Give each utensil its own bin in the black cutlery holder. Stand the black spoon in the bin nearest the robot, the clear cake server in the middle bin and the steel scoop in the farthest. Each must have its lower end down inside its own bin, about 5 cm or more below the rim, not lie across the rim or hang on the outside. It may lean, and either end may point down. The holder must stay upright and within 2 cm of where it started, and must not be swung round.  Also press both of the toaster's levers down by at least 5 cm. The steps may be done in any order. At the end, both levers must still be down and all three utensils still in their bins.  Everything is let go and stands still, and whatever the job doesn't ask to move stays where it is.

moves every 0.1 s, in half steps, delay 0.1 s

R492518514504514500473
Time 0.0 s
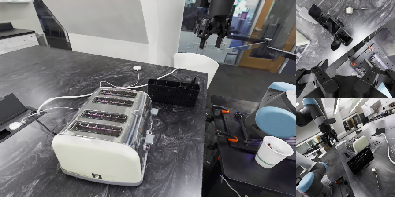C535 R563540393500600497587501550085

R484536528507528499473
R468572556515556495473
R456604577520580493490
R446628595525598491486
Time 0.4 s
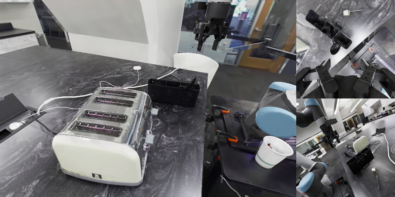C535 R560545397501600501593499536059

R440642605529608492500
R438650611530614491500
R437654612532616491500
R437656612532618491500
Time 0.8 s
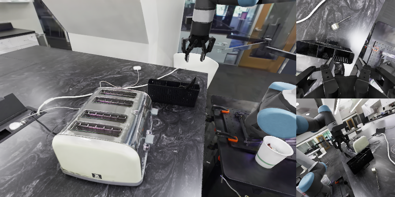C535 R553561411507599511599494491058

R437656612532618491500
R437658612532618491500
R438658611532618491500
R443638598527604492500
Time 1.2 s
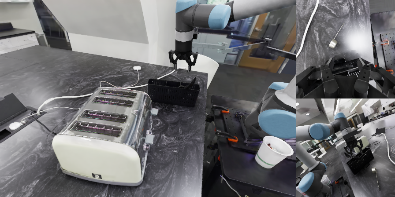C535 R545580424518597518583495444058

R451620584525590493500
R466584557517562494500
R479554535510538496500
R490532520505520498500
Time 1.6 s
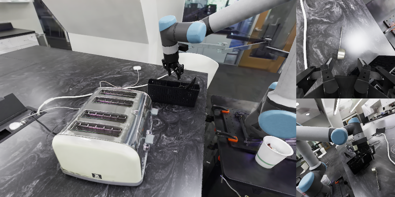C535 R539592434527594519559499419058

R494516509503510499500
R498510504
R499506502
hold
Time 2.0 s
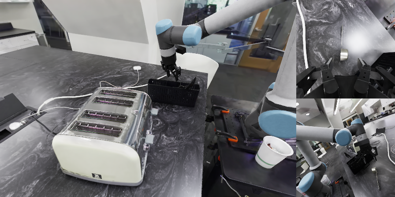C535 R539594435528594519555500417058

hold
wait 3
R507514505
R511528511
R522556520500496500500
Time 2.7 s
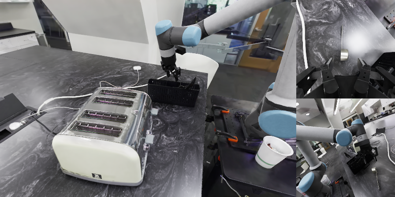C535 R539595435528594519555500416058

R532578526
R534582527
R535580525500496500500
R528570520
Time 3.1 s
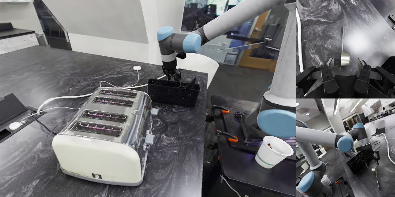C535 R542604438528594520556501417058

R524560514
R518544509499498497460
R513528505499500497460
R509516504499500497460
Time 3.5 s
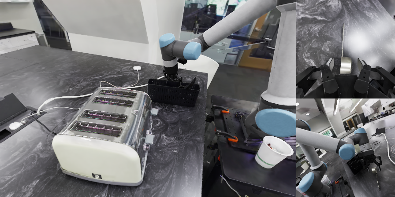C535 R544610440528594520557501418058

R506510500
R506506500500500500460
R504504500500500500469
R504504500500500500476
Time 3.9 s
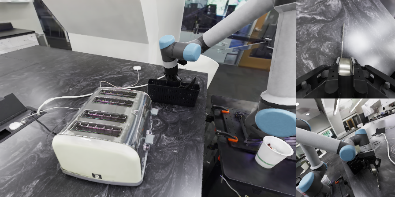C535 R544611441528594520557501418024

R504504500498500499476
R503504497498500499476
R503504497
R503504497
R503504497
R503504497
R503504497
R503504497
R503504497
R503504497
R503504497
R503504497
R502504494
R502504494
R502504494
R502504494
R502504494
R502504494
R502504494
R501484498
R500462500
R494428493495498502490
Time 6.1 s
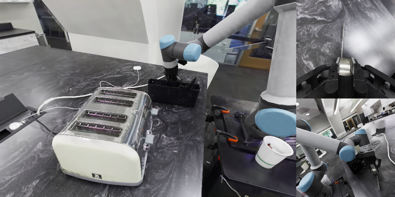C535 R545610441528594520557500418024

R487394488491494507490
R468374467475484518490
R452362448460474529490
R436356430445466538490
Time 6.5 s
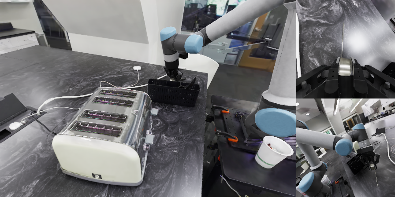C535 R542599439524596515560497420024

R424354417436460545490
R417350408431456547490
R414350404428454550490
R413348402425452551490
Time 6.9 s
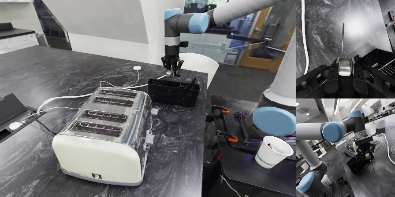C535 R533583429506599490574489434024

R413346402425452551490
R413346402425454551490
R413346402425454551490
R417366406425454551490
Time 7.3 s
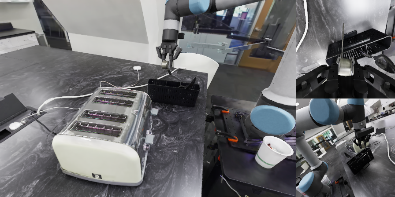C535 R523565417492591459588488454024

R420388409423454551490
R435424426432460546490
R448454442441466539490
R463474463460478529490
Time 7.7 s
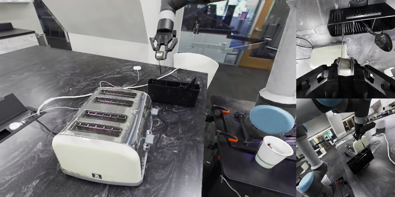C535 R514554406486572432597495475024

R479486478475486518490
R487492488487494510490
R493494495493496506490
R496494498
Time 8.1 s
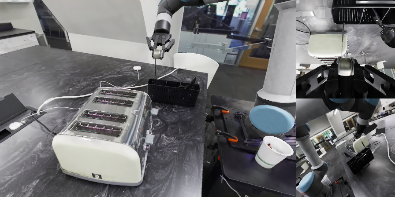C535 R512553404485563424598500481024

R498496499
R498496499
hold
hold
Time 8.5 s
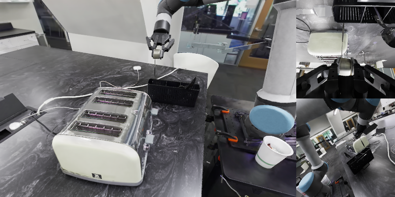C535 R512552403485562423598501481024

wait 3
R499514502
R501528503
R500556504
R501580507
R503598508
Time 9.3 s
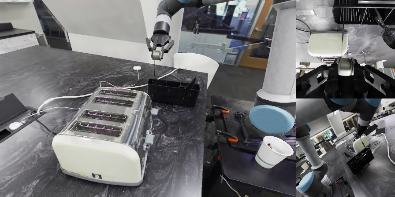C535 R511556404485563423598501481024

R503610510
R505610509500502500490
R505610509
R506598507
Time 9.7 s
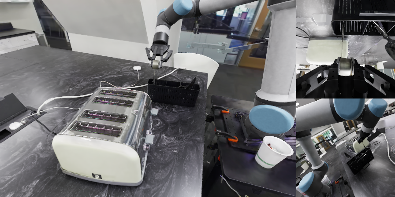C535 R512568405484563424598501481024

R504588506
R502574505
R503564503
R503546503499500497528
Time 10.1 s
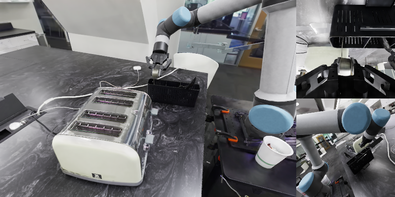C535 R512578406484563424598501480024

R504532502499500497528
R502520501499500497528
R503512499500500500528
R503508499500500500522
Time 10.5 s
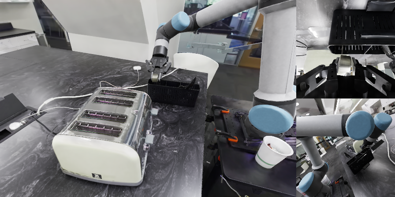C535 R512581406484563424598501480045

R503506499500500500507
R503504499
hold
hold
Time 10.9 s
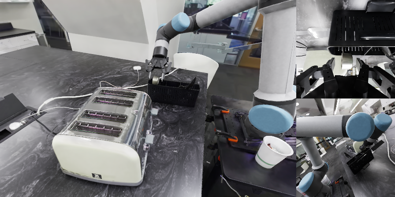C535 R512582406484563424598501480052

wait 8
R503484510
R505470519
R507442531502498501500
R509420541505498504500
R511416511515488515460
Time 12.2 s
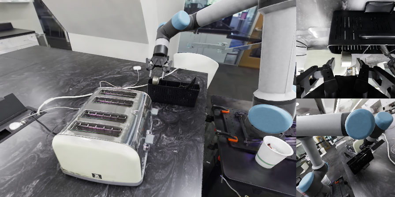C535 R513578408484563424598500480052

R512420477528482527460
R510436422544470542460
R508450376556460553490
R506464338566452561461
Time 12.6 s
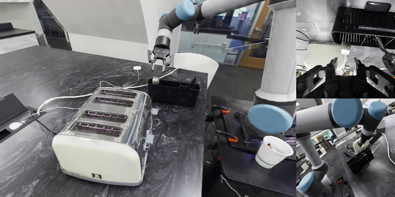C535 R514569405483570431598514490025

R506472317572448566475
R504476305575446570488
R506476301577444570488
R504476299577444570500
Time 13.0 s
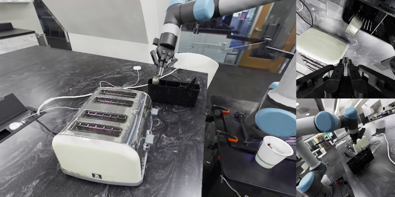C535 R514566383475582449590539519001

R504476299576444572500
R504478301575444571500
R505478303573446569500
R497506337561456557499
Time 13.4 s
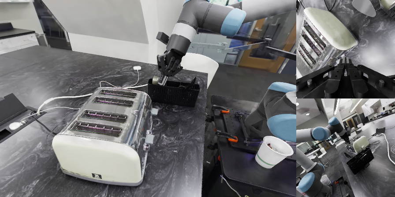C535 R514564360460586469568551553001

R492534371548464546499
R487554415530476532499
R484566450518486518499
R488554471509492510499
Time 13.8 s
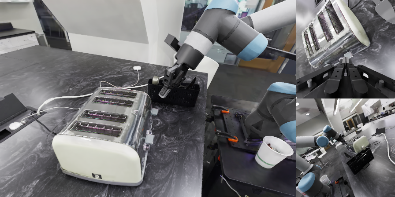C535 R513568346448583479550550570001

R493538486505496504499
R497522490
R500512494
R500508494
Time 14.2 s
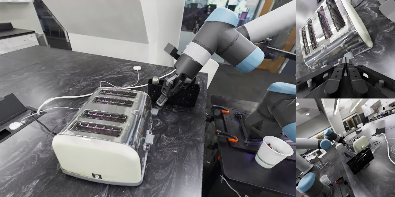C535 R512572344447582480549549572001

R502504496
R502504496
hold
hold
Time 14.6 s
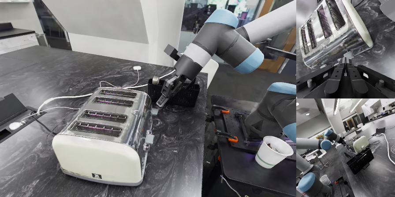C535 R512573344447582480548549572001

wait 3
R494508500
R488518497
R484536498
R480550496
R486564497
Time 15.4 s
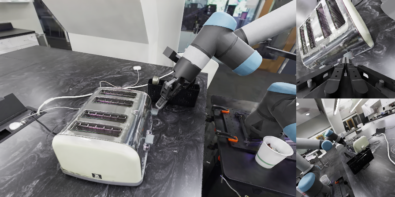C535 R511575344447582480548549572001

R491574496
R496580498
R501582498
R503572499
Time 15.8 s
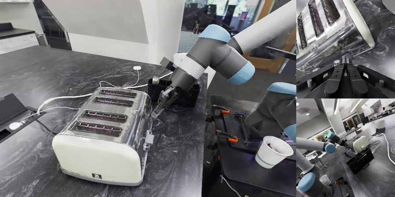C535 R510584343447582480548549573001

R503562499
R502544501
R502528501
R500516500
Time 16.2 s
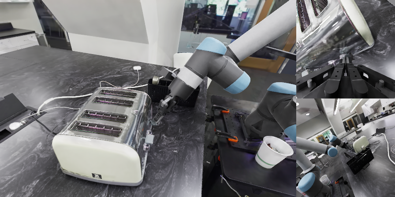C535 R510591343447582480548549573001

R500508500
R500504500
hold
hold
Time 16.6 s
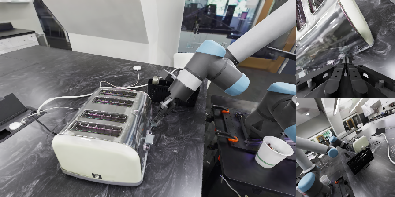C535 R510592343447582480548549572001

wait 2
R507484499
R514468497
R512438466491492494499
R507412436485482489499
R495392401478472485499
R486380375472464480499
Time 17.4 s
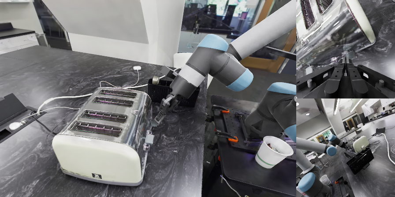C535 R511585339450583475547550572001

R481396362472464480499
R478418357473466480499
R482446374478472485499
R484472392484478487499
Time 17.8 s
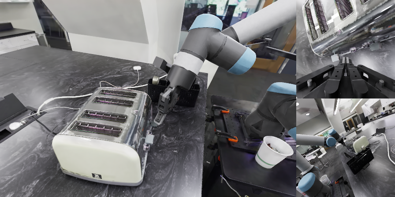C535 R509574322462583459541555573001

R490486425489486491499
R494494452493492495499
R496496472496496498499
R497496486
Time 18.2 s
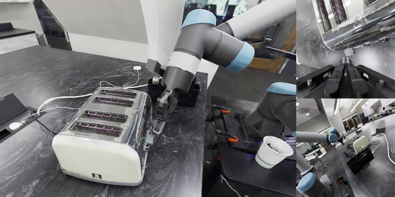C535 R508573314467582453539557573001

R499496493
R497496497
R498496499
hold
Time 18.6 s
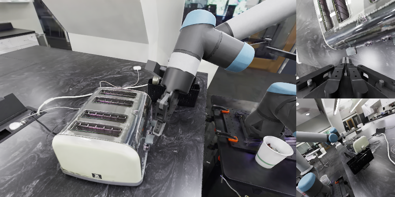C535 R508573313468582453539557573001

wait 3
R495508502
R490514503
R483530504
R481542505
R483554504
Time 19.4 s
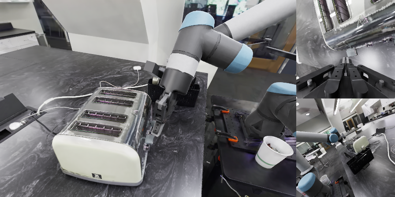C535 R506574313467582453538557573001

R490564504
R497570503
R501574503
R503574503
